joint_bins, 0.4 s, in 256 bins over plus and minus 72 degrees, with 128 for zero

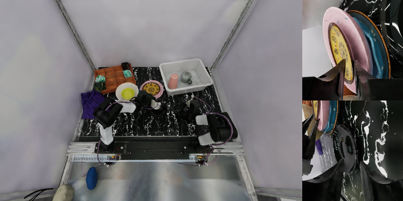R joints 8 84 16 35 -30 53, 284 -154 57, 65 60 -47, -11 -54 -83, 29. L joints -38 108 50 27 6 76, 399 20 72, 62 -60 -51, -55 13 -82, 13. Camera -178 15 971, 51 0 -86, 0 -100 0

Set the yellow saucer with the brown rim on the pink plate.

128 128 128 128 128 128 90 128 128 127 128 128 128 38
